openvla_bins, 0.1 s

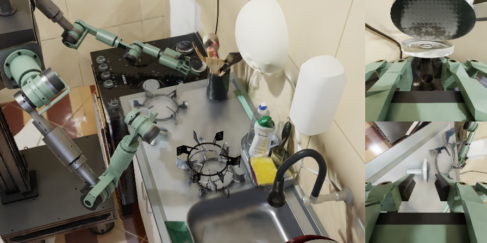R -116 25 1770, 12 12 99, 26 -96 9, 39. L 79 -253 2296, 91 40 -14, -39 68 -61, 19. Camera 1430, 0 -68 -74

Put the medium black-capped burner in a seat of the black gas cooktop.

128 128 128 128 128 128 136 128 128 128 128 128 128 0
